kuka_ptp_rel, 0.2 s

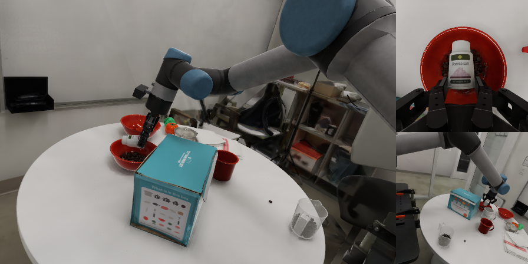R joints -192 -25 57 -124 -76 -54, 848 23 97, 8 23 -97, 68 -73 -11, 39. Camera 237 520 506, 57 -71 -40, -70 -68 22

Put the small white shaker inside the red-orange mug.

PTP_REL {A1 -0.05, A2 0.31, A3 -3.18, A4 5.34, A5 0.13, A6 6.24}
GRIP(0.3)
